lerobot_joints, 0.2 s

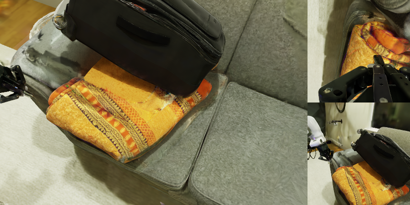R joints 87 57 -46 -127 53 160 79, 485 203 237, 25 -28 -93, 95 26 18, 0. Camera 319 -344 840, 46 25 -85, 47 -88 0
{"j1.pos": 86.7, "j2.pos": 56.7, "j3.pos": -46.5, "j4.pos": -127.5, "j5.pos": 52.6, "j6.pos": 160.1, "j7.pos": 78.6, "grip.pos": 0}

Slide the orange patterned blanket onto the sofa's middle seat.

{"j1.pos": 85.8, "j2.pos": 62.7, "j3.pos": -44.9, "j4.pos": -121.9, "j5.pos": 53.6, "j6.pos": 158.4, "j7.pos": 85.7, "grip.pos": 0}
